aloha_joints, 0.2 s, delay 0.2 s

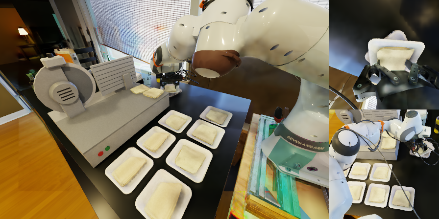R joints 32 69 -59 -91 65 132 5, 693 -212 35, 14 -18 -97, 78 62 0, 84. Camera 198 494 473, 50 -63 -59, -80 -60 -4
[0.555, 1.209, -1.032, -1.588, 1.139, 2.308, 0.095, 0.95]

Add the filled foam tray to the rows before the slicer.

[0.573, 1.142, -1.056, -1.643, 1.153, 2.296, 0.050, 1.00]
